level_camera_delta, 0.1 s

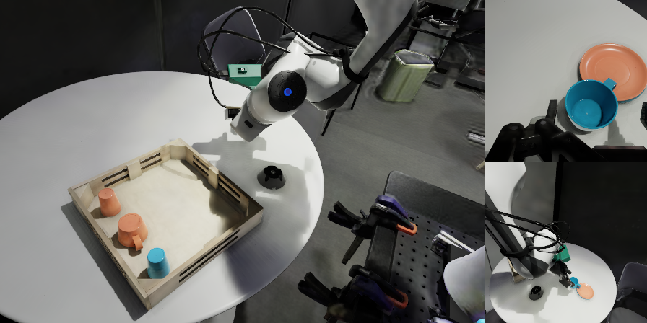R 62 480 710, -12 67 73, 99 -1 17, 79. Camera 542, 7 68 73, 100 -10 0

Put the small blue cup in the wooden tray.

R495515509500500500501
